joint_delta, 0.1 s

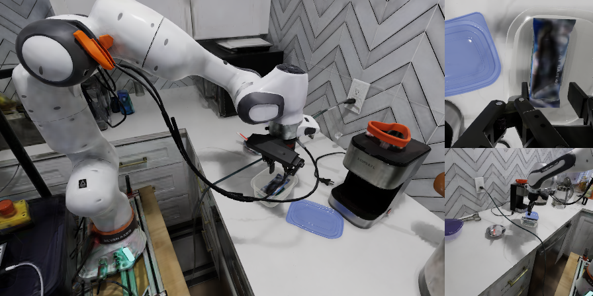R joints -9 -4 -10 -126 3 127 -40, 513 -160 98, 6 2 -100, -33 94 0, 49. Camera 116 -560 583, 36 74 -58, 89 -45 -2

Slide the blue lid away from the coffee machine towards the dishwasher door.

R479529455533633525296492
